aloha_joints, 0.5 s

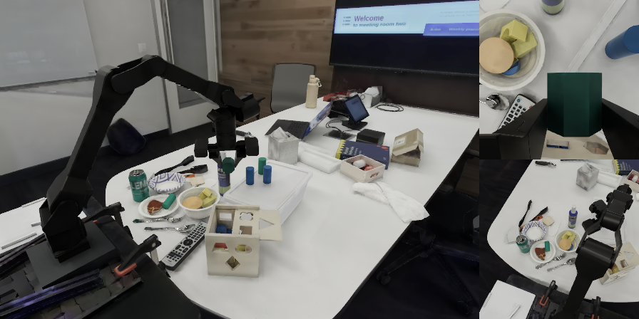R joints -9 123 95 -51 -14 -53, 455 -26 230, 22 22 -95, 72 -70 1, 34. Camera -63 -586 617, 64 63 -44, 70 -72 -1
[-0.150, 2.146, 1.658, -0.886, -0.251, -0.927, 0.39]

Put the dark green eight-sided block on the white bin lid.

[-0.237, 2.501, 2.025, -0.857, -0.224, -0.765, 0.23]
